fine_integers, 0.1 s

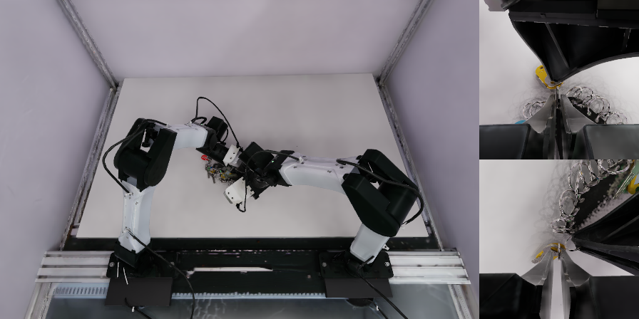R 268 -34 42, 21 32 -92, 71 60 37, 3. L 291 -9 39, -40 -86 -32, -86 47 -18, 2. Camera -115 -1 853, 49 3 -87, 0 -100 -3
26833,-3406,4245,12512,27535,5969,328,29127,-877,3949,9038,-17832,8853,183

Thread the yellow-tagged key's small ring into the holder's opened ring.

26943,-3228,4347,11283,27901,5895,0,29139,-883,3962,9036,-17834,8855,0
